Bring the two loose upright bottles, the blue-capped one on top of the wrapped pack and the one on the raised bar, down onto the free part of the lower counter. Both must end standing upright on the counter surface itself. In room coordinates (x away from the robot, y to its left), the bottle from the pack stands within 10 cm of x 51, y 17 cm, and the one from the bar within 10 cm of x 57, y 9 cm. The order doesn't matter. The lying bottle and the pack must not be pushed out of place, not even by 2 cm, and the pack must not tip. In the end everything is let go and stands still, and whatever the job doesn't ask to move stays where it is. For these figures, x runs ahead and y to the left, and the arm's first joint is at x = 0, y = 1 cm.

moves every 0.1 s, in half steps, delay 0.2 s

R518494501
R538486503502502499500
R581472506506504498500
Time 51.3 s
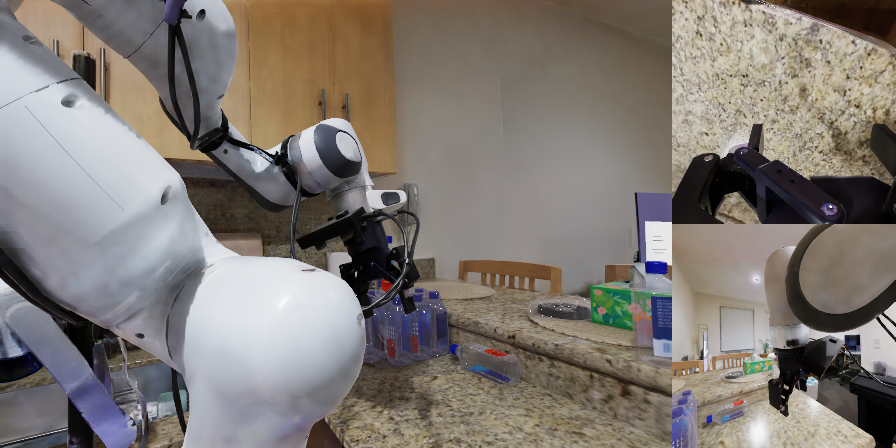C499 R521537388526596490434525571087e441449295

R619456509509504495500
R654444512514506495500
R672438516515508493500
R680436517515510493500
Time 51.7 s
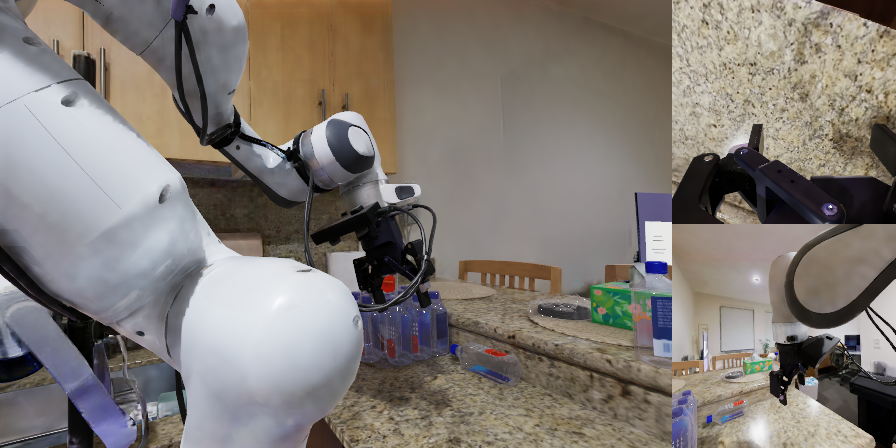C499 R532533388528596494437523574087e443447298

R682436518517510492500
R683436520518510491500
R686438520518510491500
R687438519520510490500
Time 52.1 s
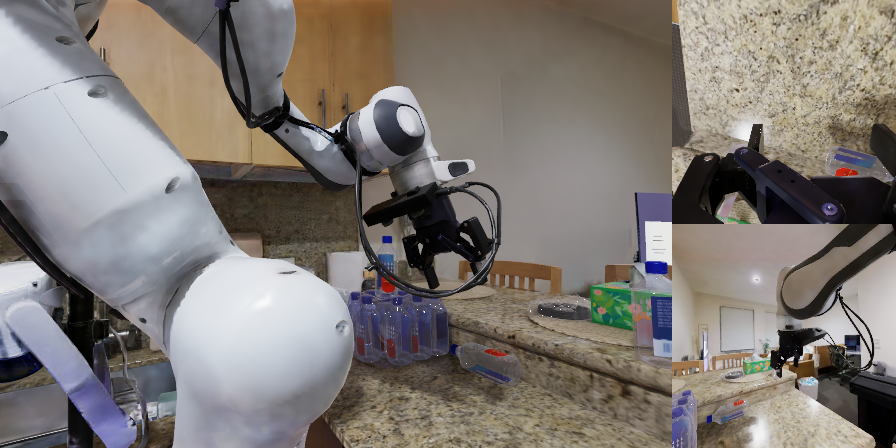C499 R557523390532595502443517580087e450442307

R690440519520510490500
R692442518520510490500
R692446518520512490500
R693450520518510491500
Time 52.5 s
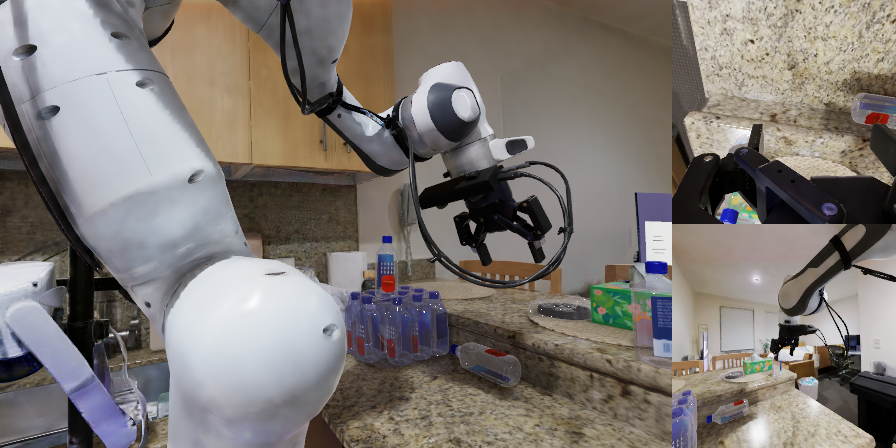C499 R578516391536593510448511585087e460438314

R694452521519510492500
R695456523519508492500
R698460523518508494500
R692468522514504495500
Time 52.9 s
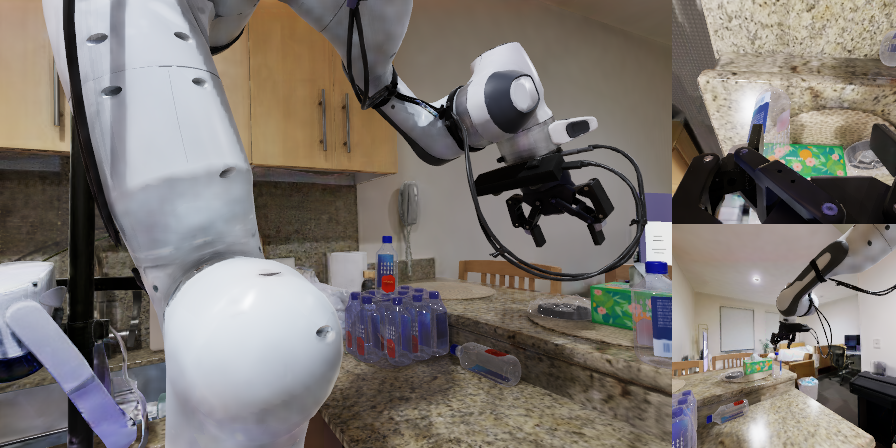C499 R603509392542589516455505589087e475436321

R687474522509502495500
R658482521505500496500
R632486519
R586490516
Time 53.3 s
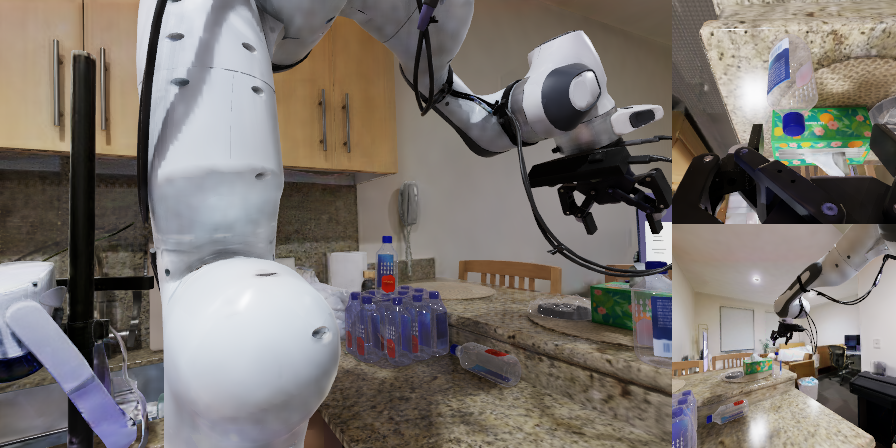C499 R631505394545587521459500591087e493438329

R551488511
R525486506
R513486500
R509486498
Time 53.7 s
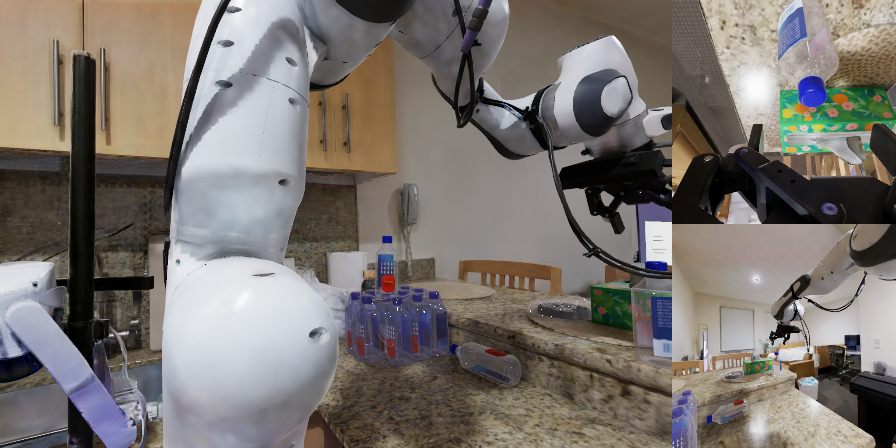C499 R640505396546586521459500591087e502441334

R506488498
R506492498
R506496498
R504500499
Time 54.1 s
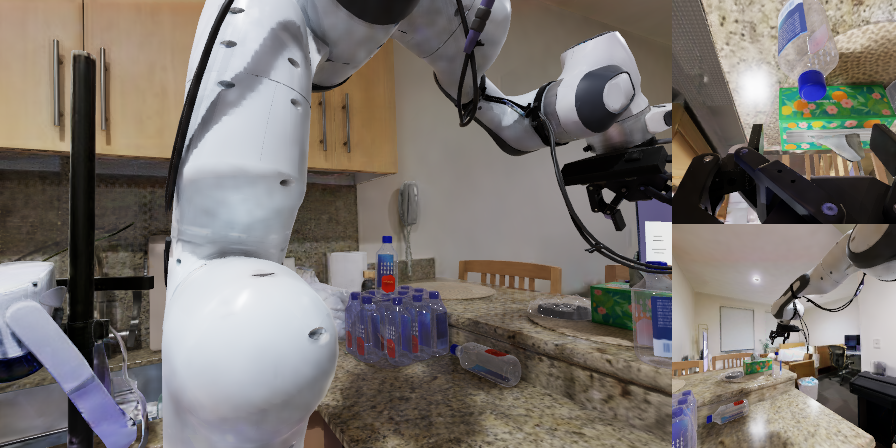C499 R641503396545586521458500591087e503441334

hold
hold
hold
hold
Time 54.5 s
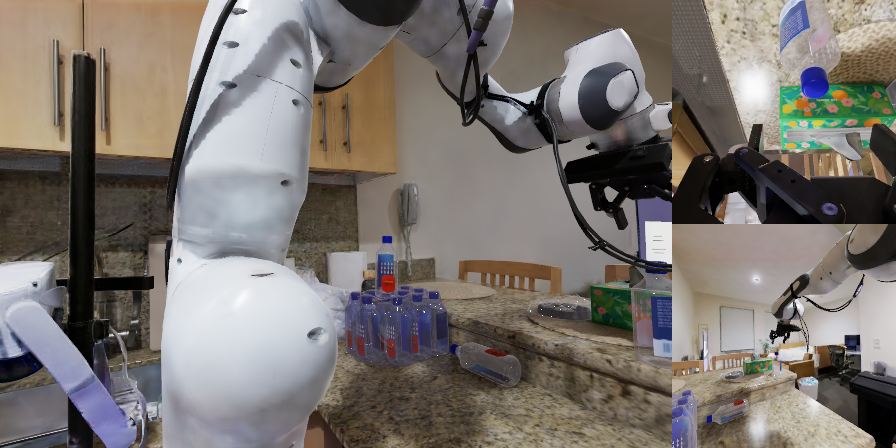C499 R642503396545587521458500591087e503441334

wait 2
R498512504
R499524506
R500546510
R500566513
R503580513
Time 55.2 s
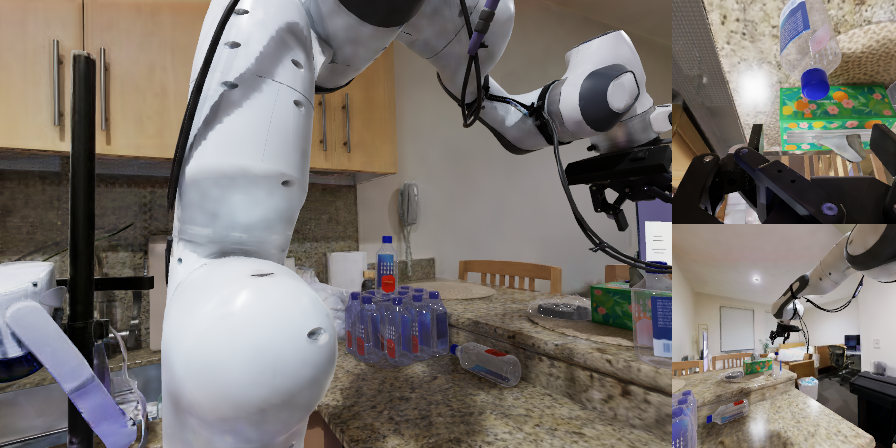C499 R642505396544587521458500591087e504442335

R504586515
R501574512
R500560510
R498534507
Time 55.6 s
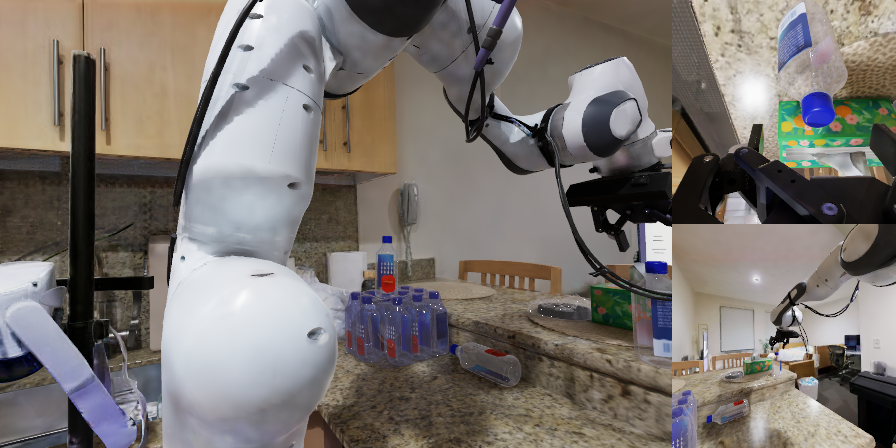C499 R643515397544588521458500591087e507443336

R495516506
R494504505
R494500505
R494500505
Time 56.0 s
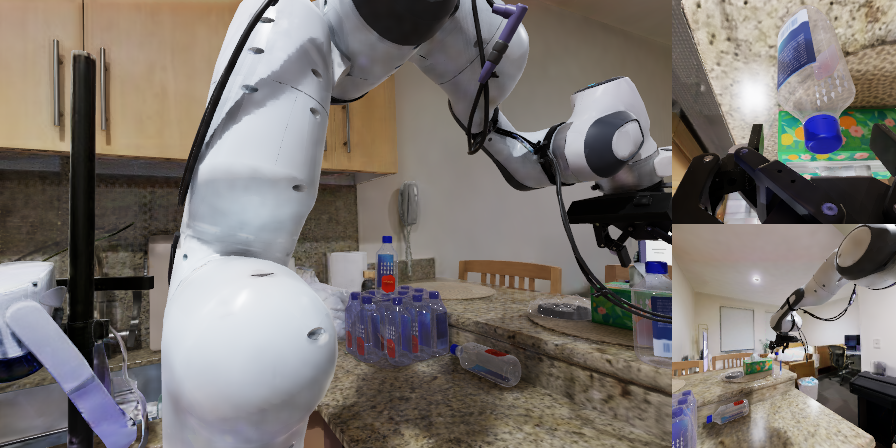C499 R643521397544588520458500591087e509444337

R492500503
R492502503
R490502500
R490498500
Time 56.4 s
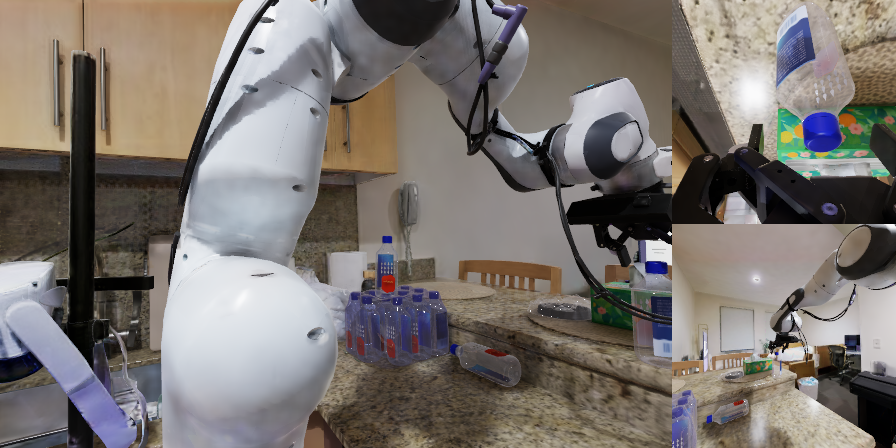C499 R644521398545587521458500591087e509444337

R492496499
R493494498
R494496499
hold
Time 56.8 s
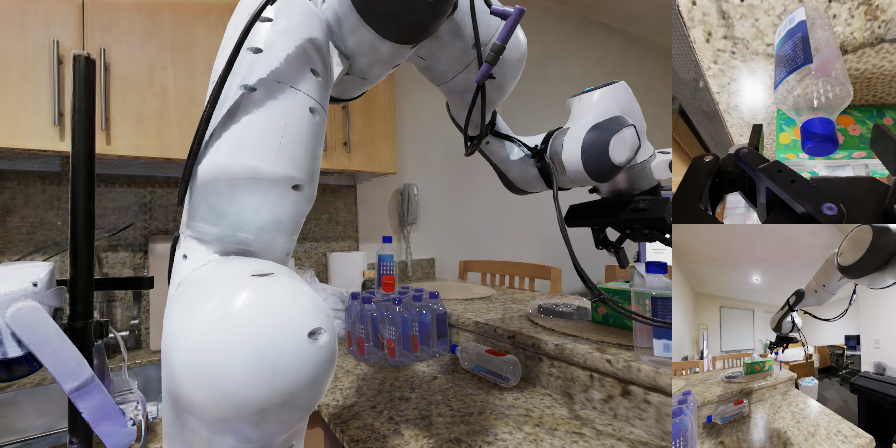C499 R643522398545587522458500591087e508444337

hold
hold
hold
hold
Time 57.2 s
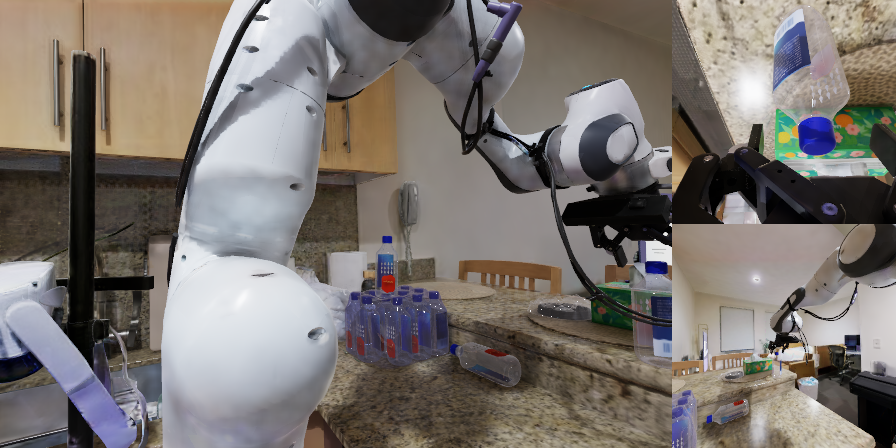C499 R642521398545587522458500591087e507443337

hold
R503500500500502500460
R503500500500500500460
R503500500500500500460
R504500499500500500460
R504500499500500500460
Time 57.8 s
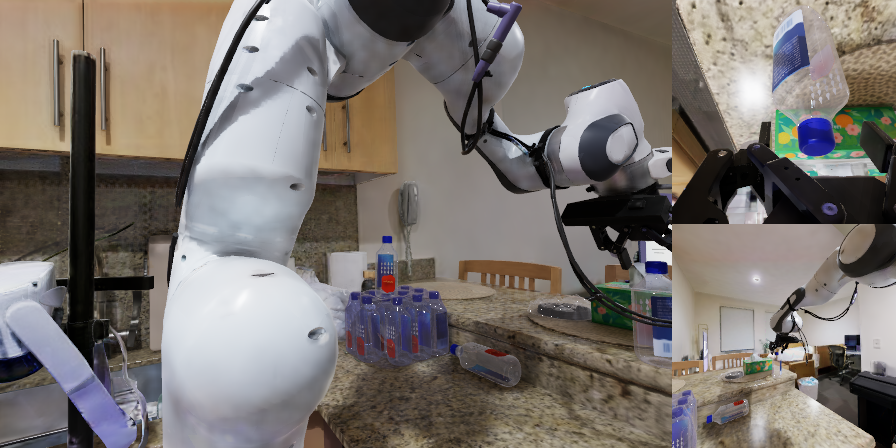C499 R642521398545587522458499591065e507443337

R504500499500500500460
R503500500500500500460
R503500500500500500464
R503490500500500500472
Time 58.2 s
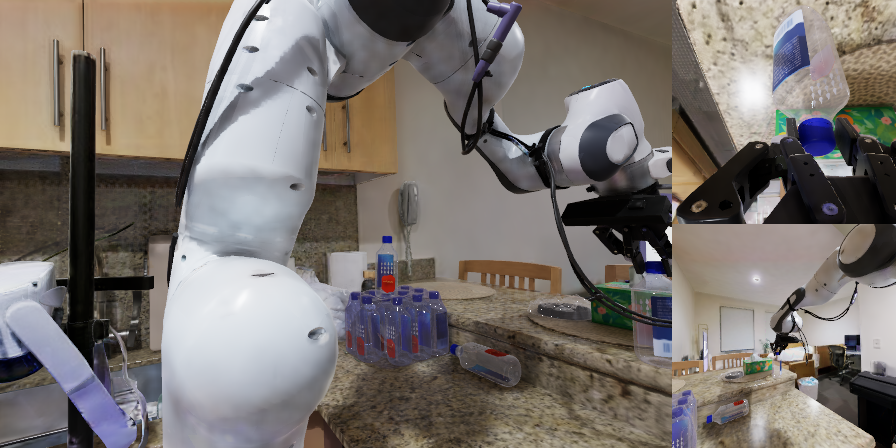C499 R642521398545587522458499591033e507443337

R503478500500500500472
R503460500500500500472
R501444502
R497442500
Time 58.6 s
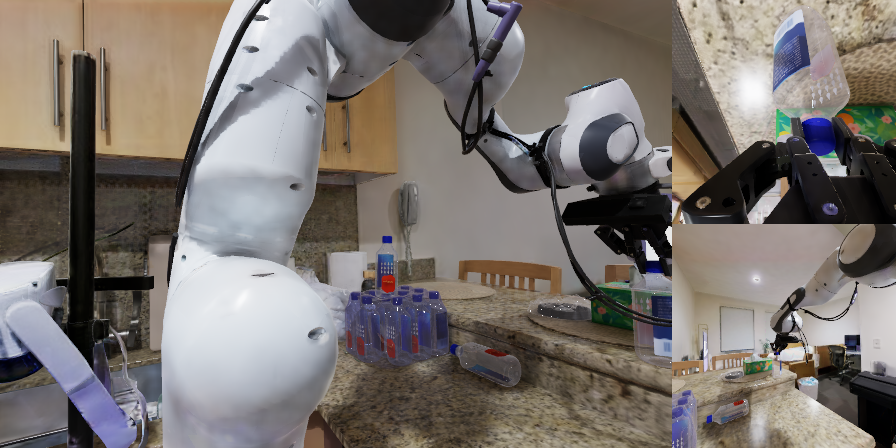C499 R643520398546586522458499591029e507443336

R496444498
R495462496
R495478496
R495490496
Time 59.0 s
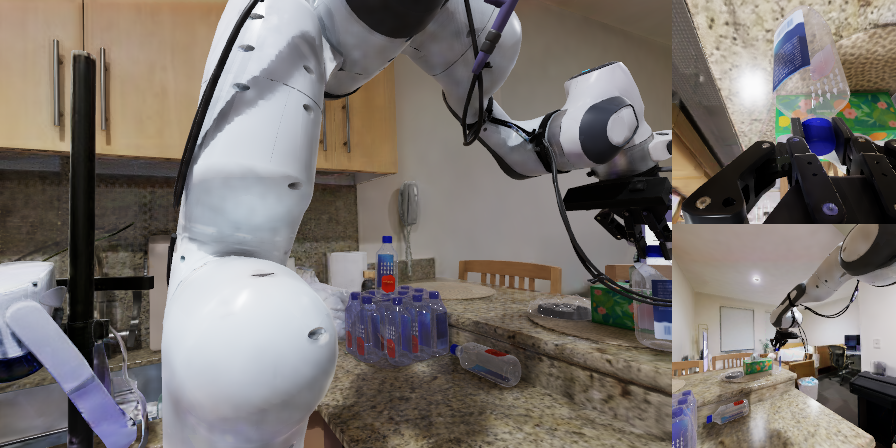C499 R643512398546586522458499591029e506443336

R495496496
R495496496
R496494498
R496494498
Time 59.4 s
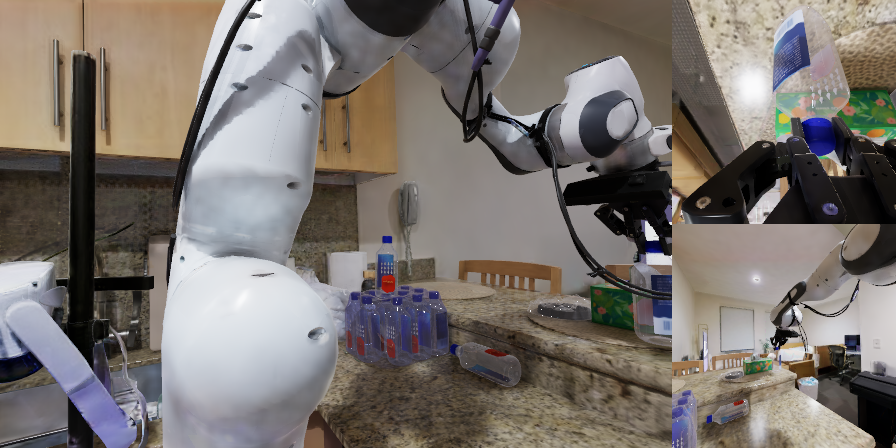C499 R643512398546586522458499591029e506443336

R499496498
hold
hold
hold
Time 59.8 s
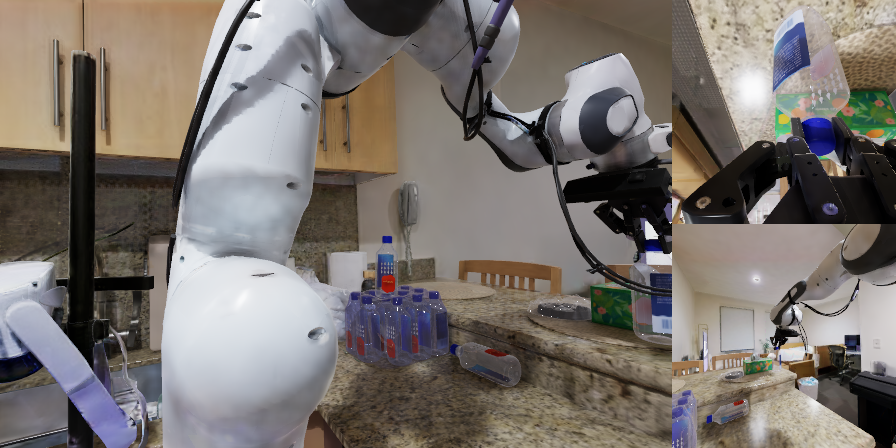C499 R643511398545587522458499591029e506443336

hold
R484500505
R466500511499496498490
R432500523499492498490
R399502530500488500490
R365502539500482500490
R344502543500476497490
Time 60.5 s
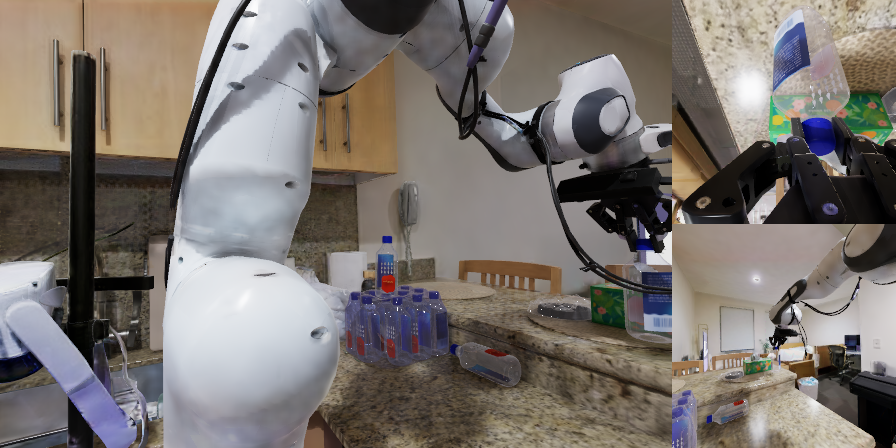C499 R637511402544587523456499590029e502441335

R329502544500472497490
R326502544501468494490
R327506541501468494490
R330508542504466495490
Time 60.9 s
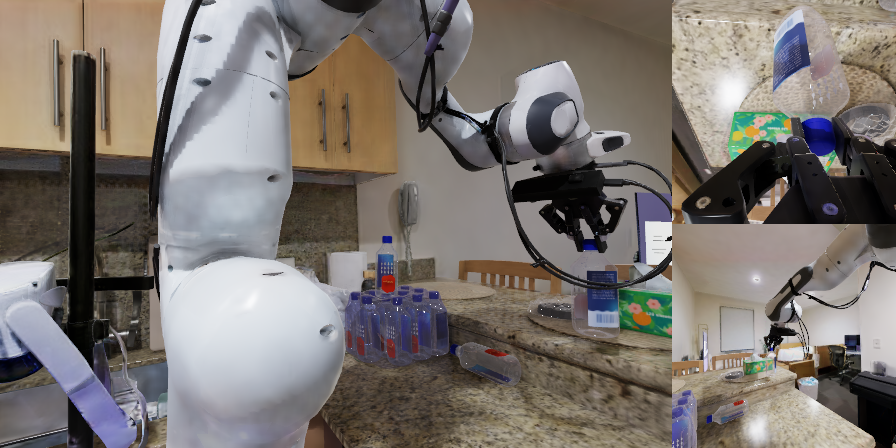C499 R616511410540588527446499584029e491438330

R334528541504468495490
R341546540504470495490
R367584530504476495490
R390614525504482495490
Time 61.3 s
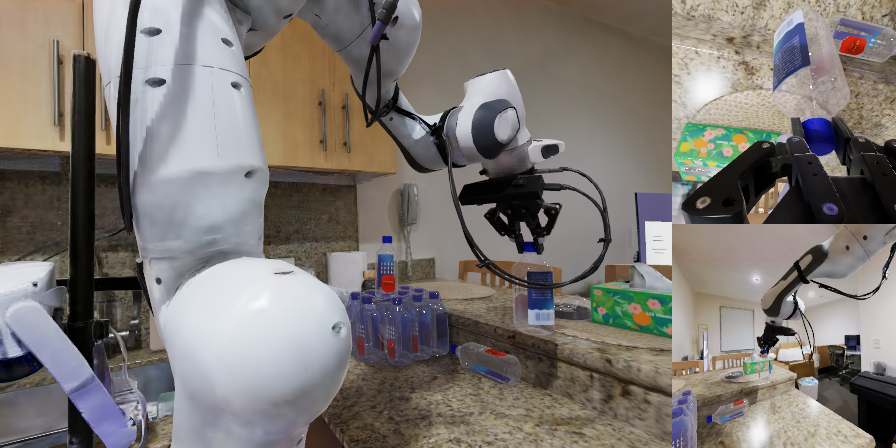C499 R591513418535588532434499575029e479436325

R427638514504488495490
R455652504504492495490
R481638502504496495490
R497624502505498496490
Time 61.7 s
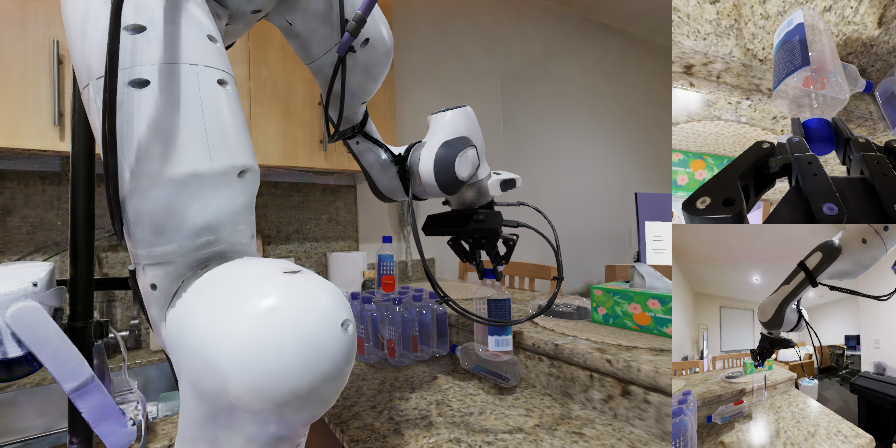C499 R577530421533588534429499571029e476436324

R505592506505498496490
R506566508505496496490
R506546508504496495490
R508534507504496495490
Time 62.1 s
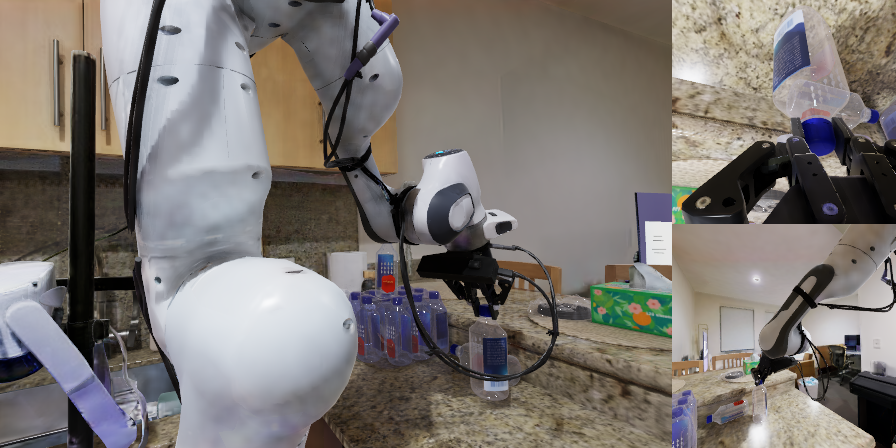C499 R575546421533588535429499571029e481436329

R506522505504496495490
R505514504504496495490
R507508502504498495490
R506506501504498495490
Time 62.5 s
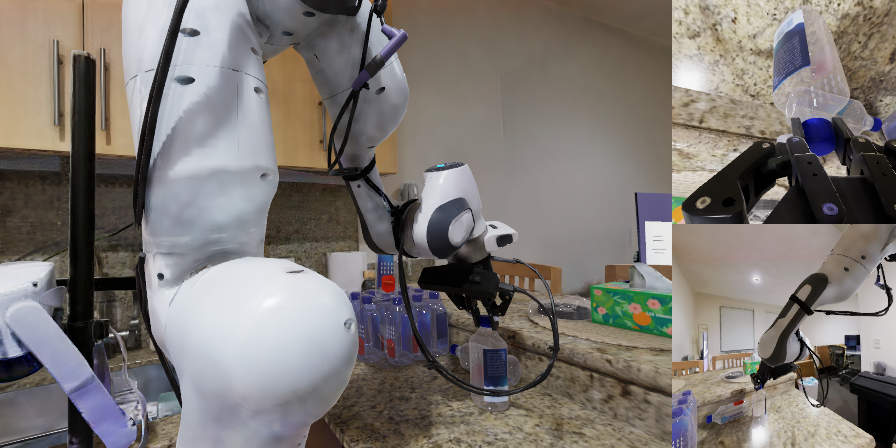C499 R575549421533588535429499570029e484437331

R506506501
R506506501
R503506500
R503504500
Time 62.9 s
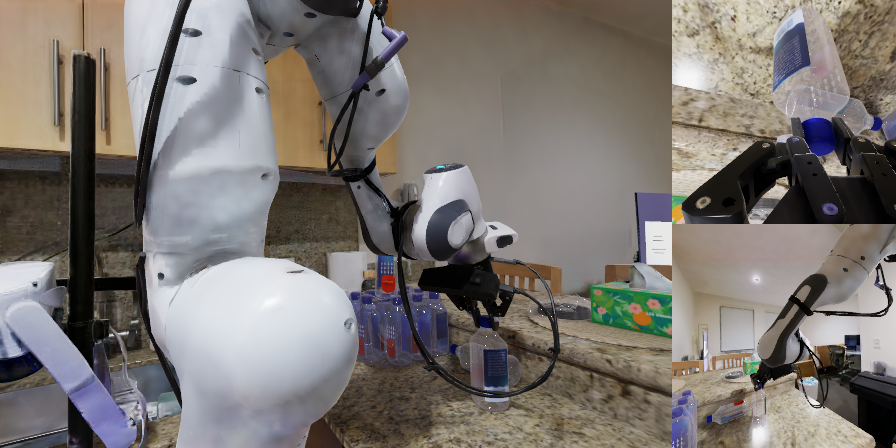C499 R576550422534587536429499570029e484437331

hold
hold
hold
hold
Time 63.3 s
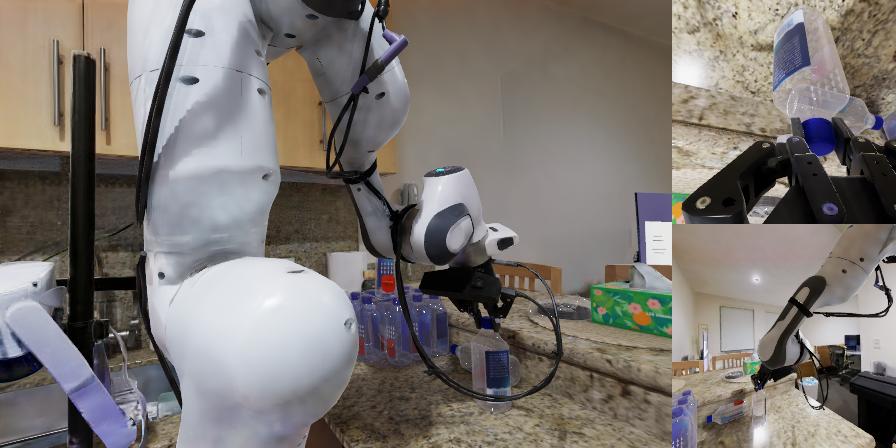C499 R576550421535586537428499570029e485437331

R498500501498500501540
R498500501498500501540
R498500501498500501540
R500500500498500501540
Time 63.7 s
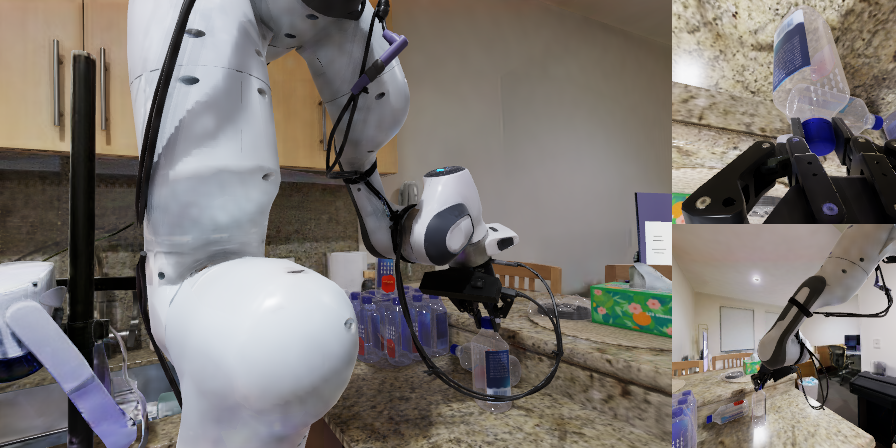C499 R576550421535586537428499570037e485437332

R500500500498500501540
R500500500498500501532
R500500500498500501523
R500500500498500501514
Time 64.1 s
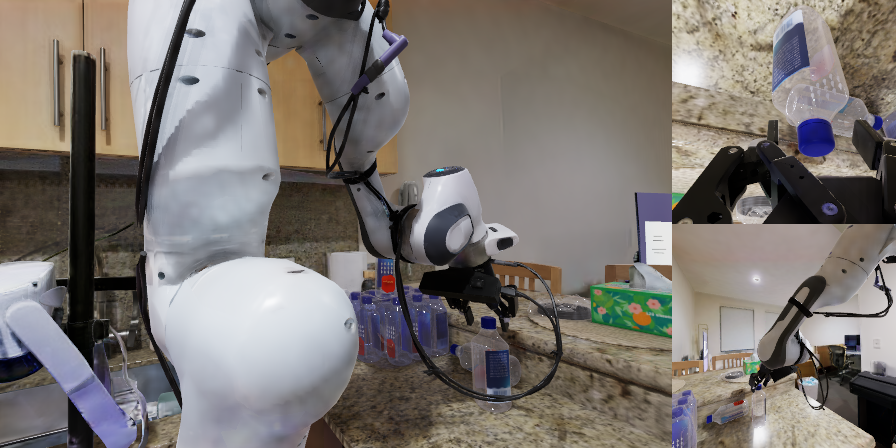C499 R576550422535586537428499570069e485437332

R502500499500500500505
hold
hold
hold
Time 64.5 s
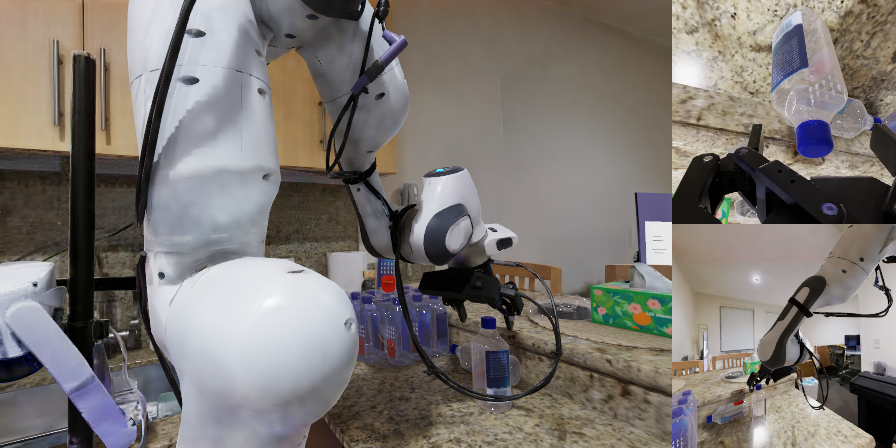C499 R576550422535586537428499569088e484437331

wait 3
R503480500
R503460500
R500418500
R496382501500498500500
R478352517500492500500
R461336535500486500500
R443344560500480500500
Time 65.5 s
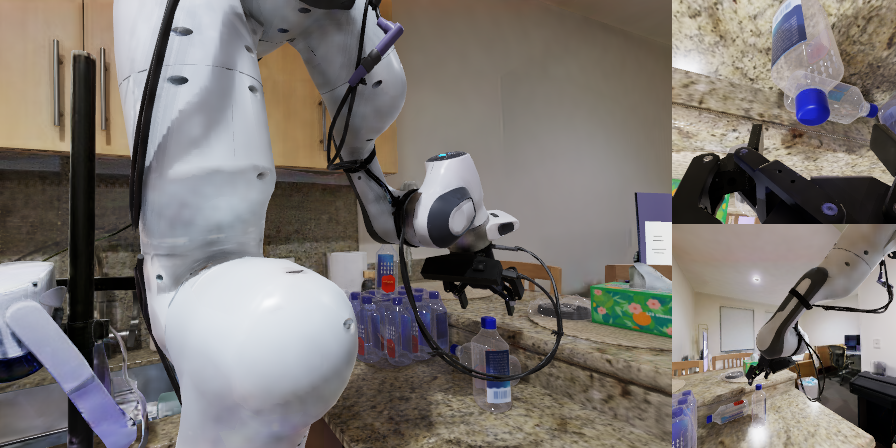C499 R577538424534586537427499568088e480436328

R427358582499476498500
R419380601499472498500
R418394612497470500500
R418404620498470501500
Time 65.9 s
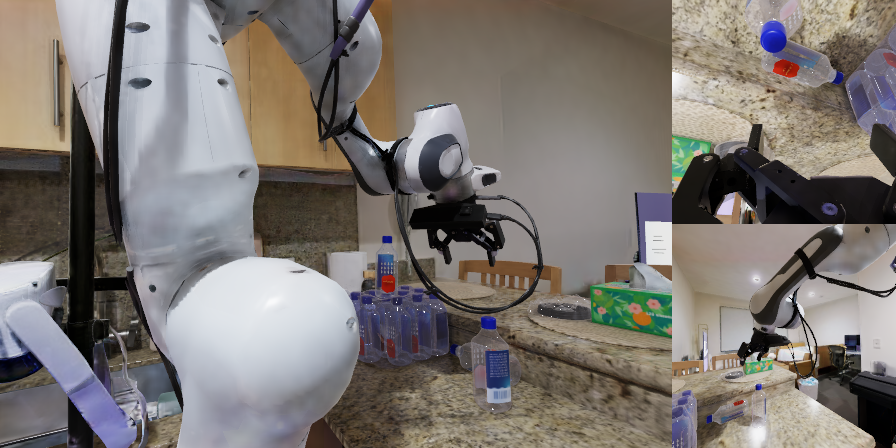C499 R569515434530586541420499560088e473436323

R419410624498468501500
R421420633498468501500
R421432643497468500500
R419446650497470500500
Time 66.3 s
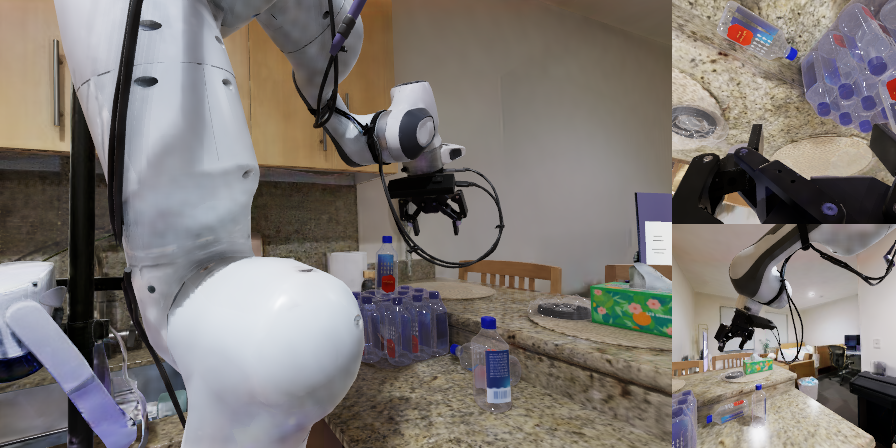C499 R557502449525586545413499550088e473436324

R418456655497472500500
R421470653498480501500
R425478647500486503500
R439488624498492504500
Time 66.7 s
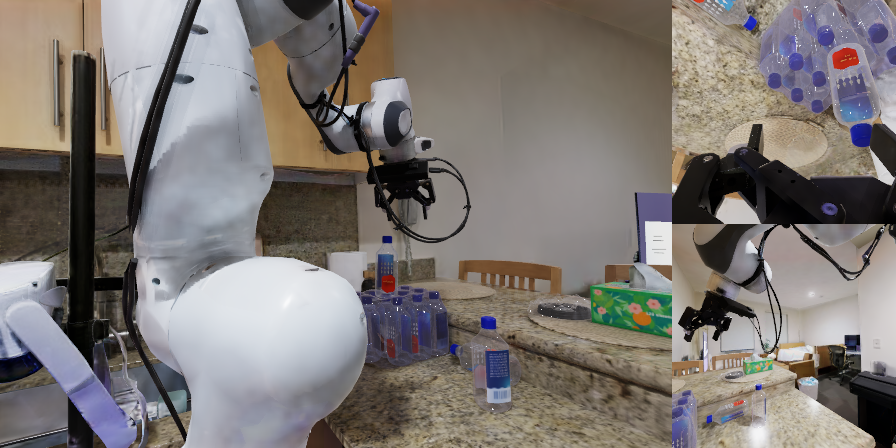C499 R545493468519586548407500537088e478437331

R452494601
R473498567
R486498541
R492498522
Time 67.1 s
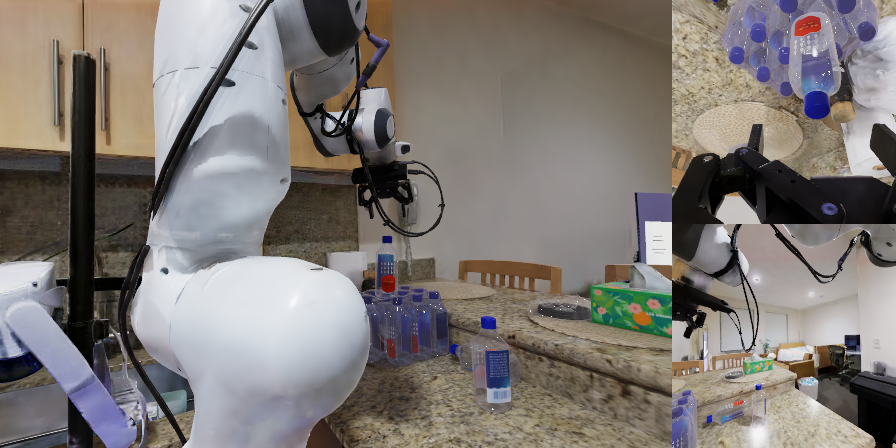C499 R536491484516586548405500532088e483438340

R491498512
R489498509
R489498509
R492500506
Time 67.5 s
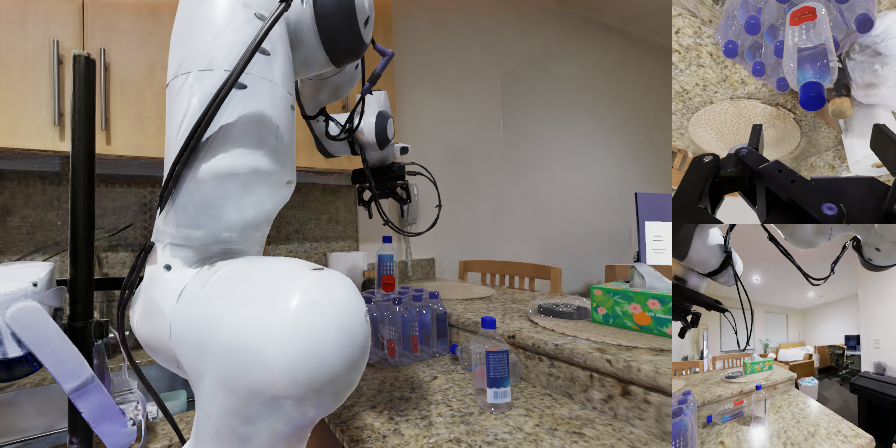C499 R535491487515586548405499532088e485439343

R495502504
hold
hold
hold
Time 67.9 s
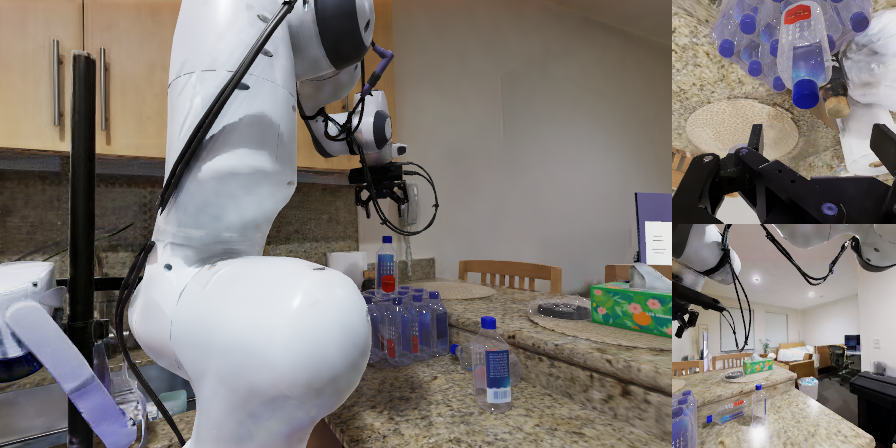C499 R534491488515587548405499532088e485440344

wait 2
R502510503
R504522505
R506542511
R508560517
R507572522
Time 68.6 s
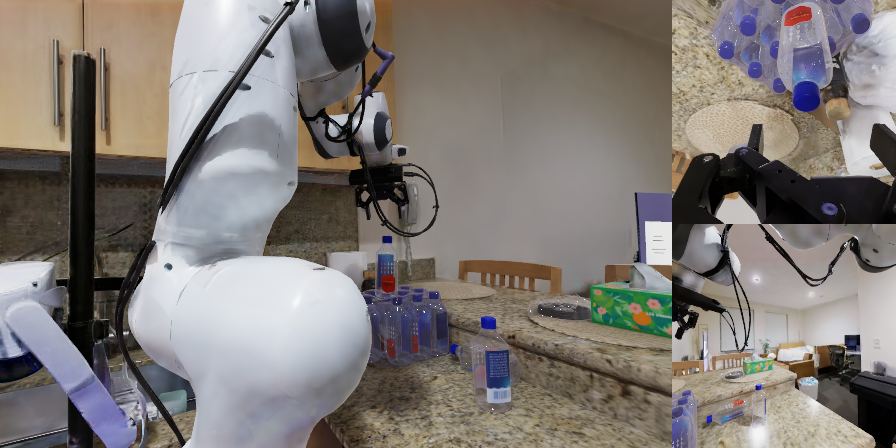C499 R534492488515587547405499532088e486440344

R508578524
R505568519
R504556515
R502534509
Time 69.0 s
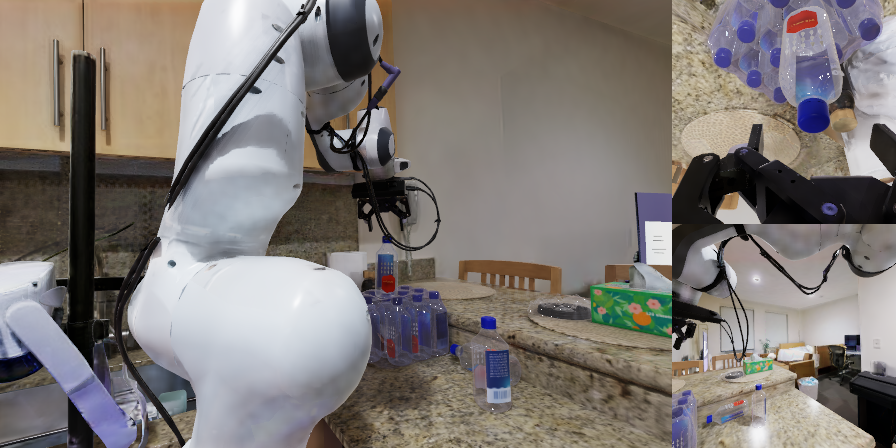C499 R536501491515588546405499532088e488441348

R500516503
R497504500
hold
R498500497
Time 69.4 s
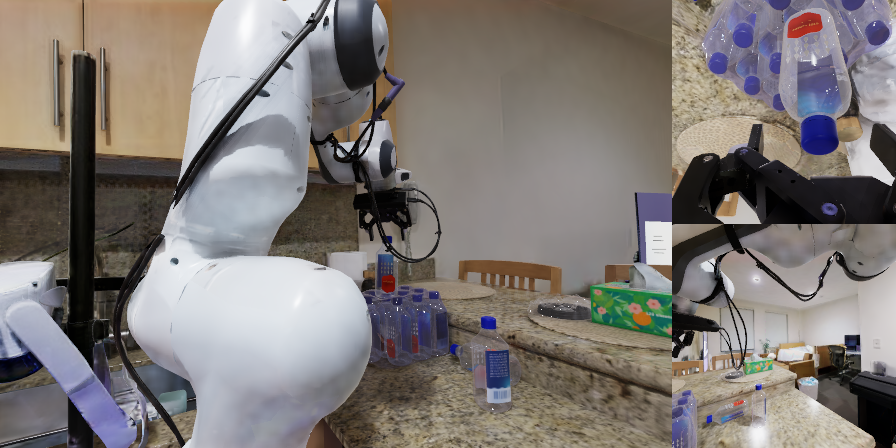C499 R536507493514588546405499532088e490442350

R498500497
R498502494
R497502492
R498500491
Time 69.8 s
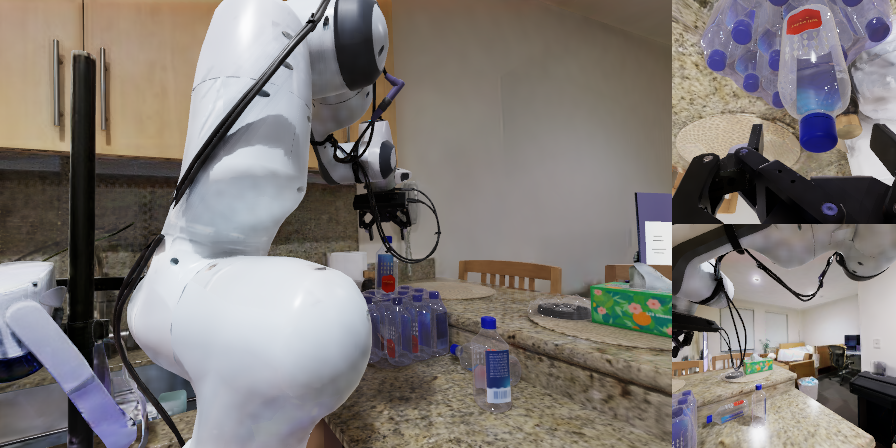C499 R536507494515587547405499532088e490442350

R498498491
R499496493
R501496494
hold
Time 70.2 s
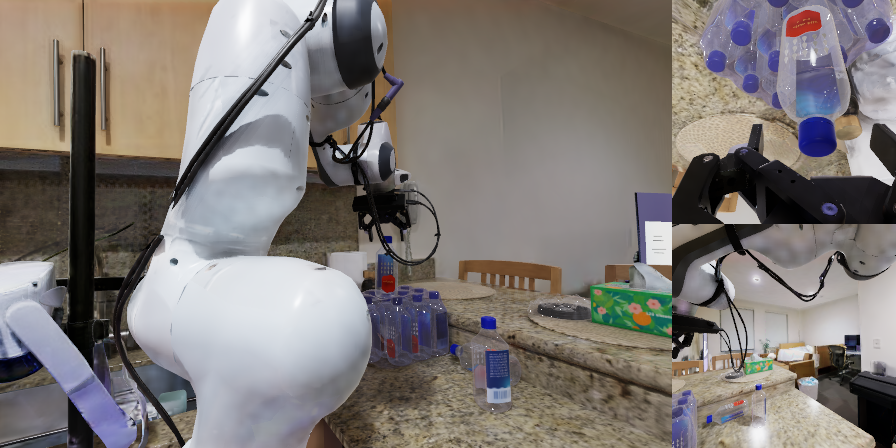C499 R536507493515587548405499532088e490442349

hold
hold
R503502500
R503502500500500500460
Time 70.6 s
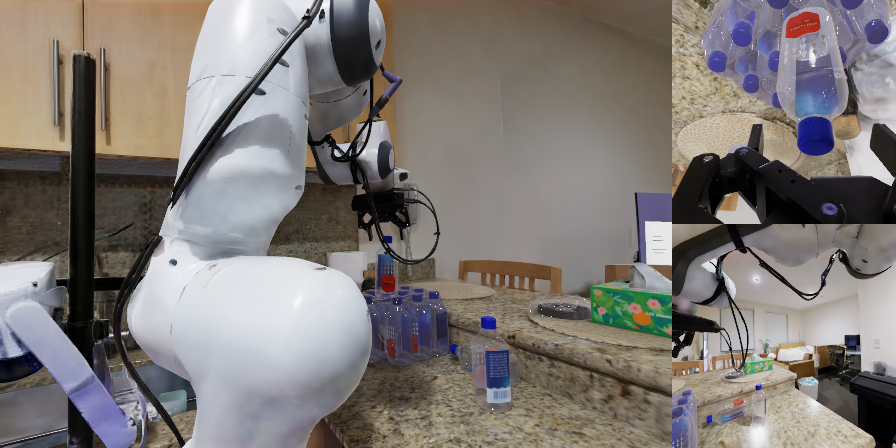C499 R536507493515587548405499532088e489442349

R504500502500500500460
R504500502500500500460
R503500500500500500460
R501500502500500500460
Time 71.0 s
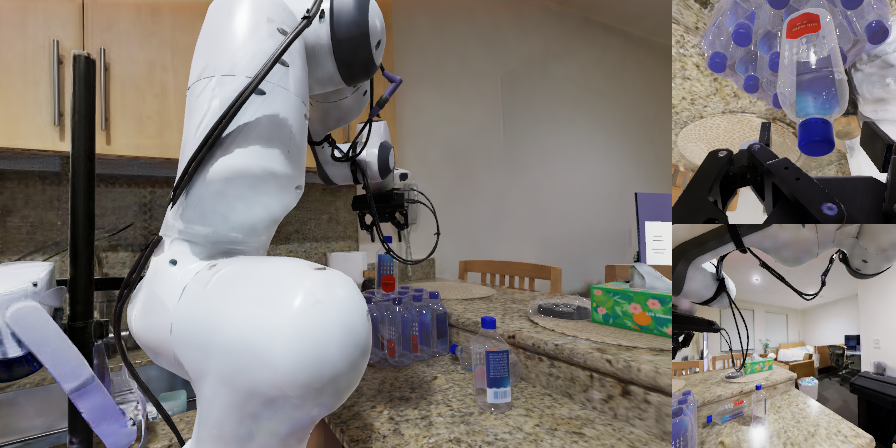C499 R536507492515587548405499532070e489442349

R500500503500500500460
R500500503500500500460
R500500503500500500464
R500486503500500500471
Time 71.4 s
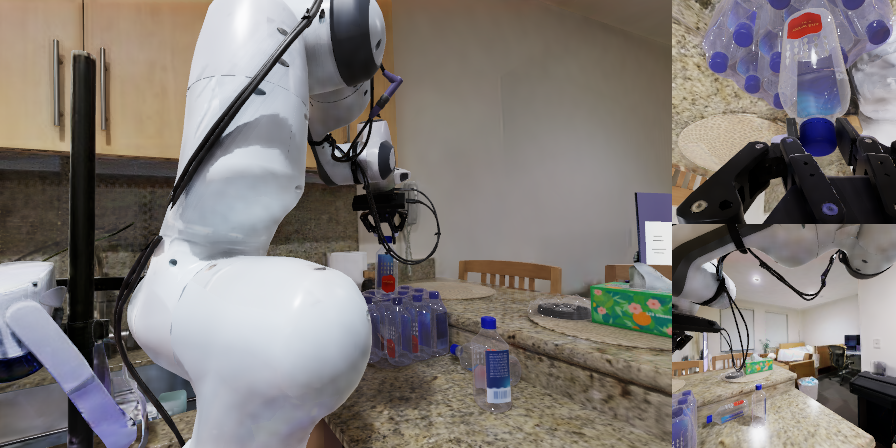C499 R536507492516587548405499532029e489442349

R500472503500500500471
R500446503500500500471
R498424501
R499420498
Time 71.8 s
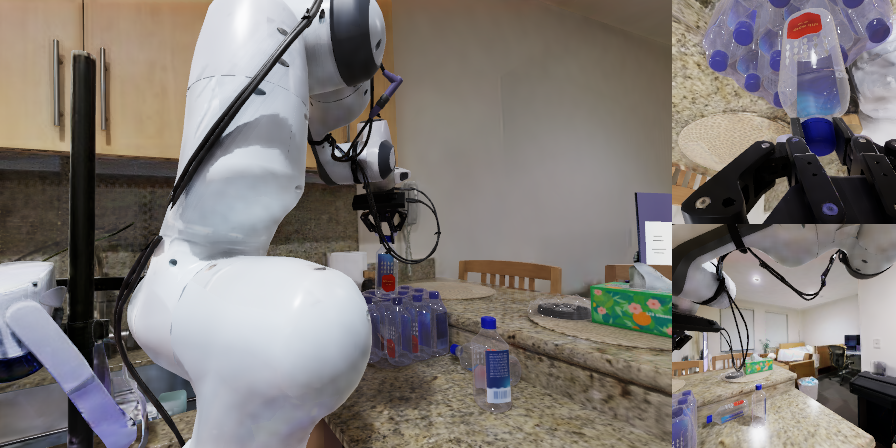C499 R536505493516586548405499532029e489442348

R498426497
R496450498
R496474498
R496490498
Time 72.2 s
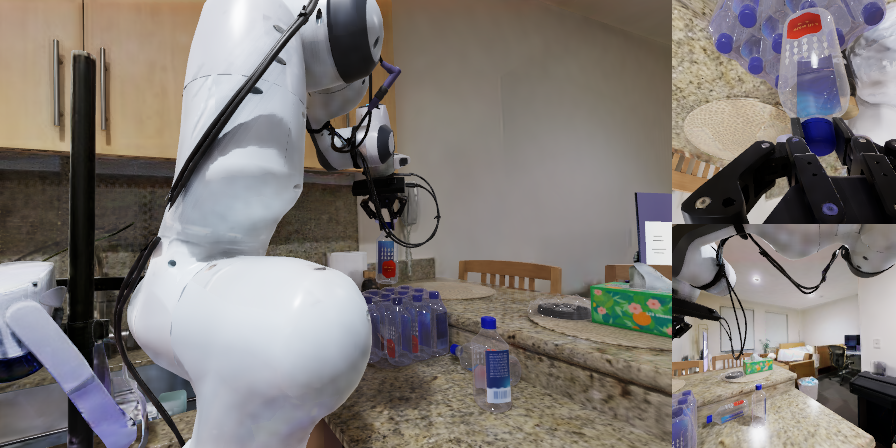C499 R536496493517586549405500532029e488441348

R496496498
R494496499
R494496499
R496496501
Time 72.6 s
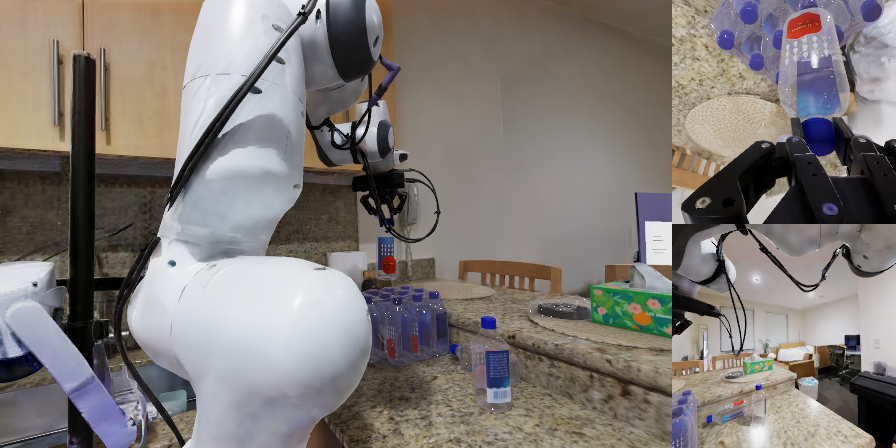C499 R536494493517586549405500532029e488441347

R497496502
R495498504
R496500505
R496502505
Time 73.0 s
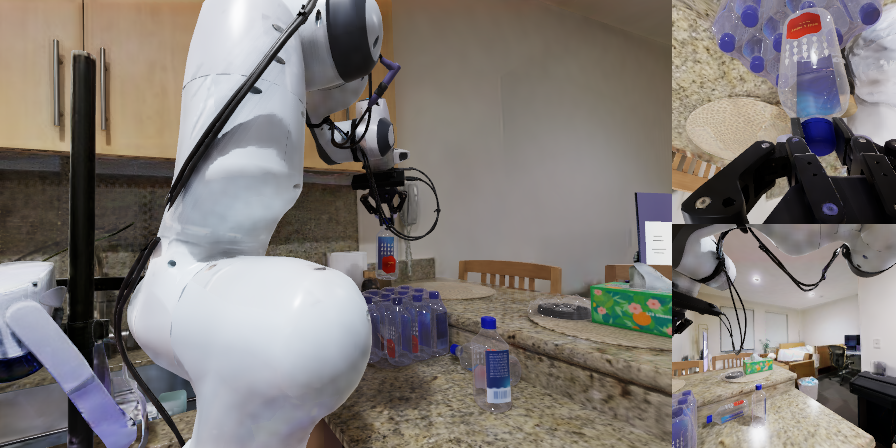C499 R536493492516587547405500532029e488441348

R496502505
R498502504
R500502503
hold
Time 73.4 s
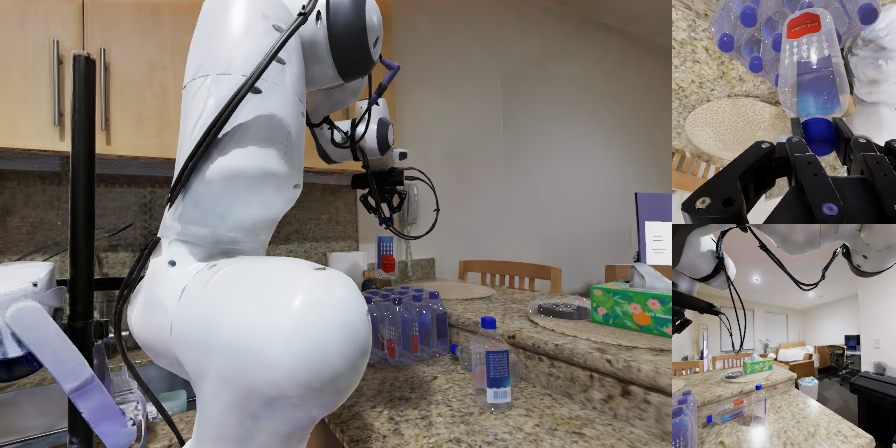C499 R536493492516587547405500532029e488441348

hold
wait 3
R504500482
R507500464
R514500423502504499490
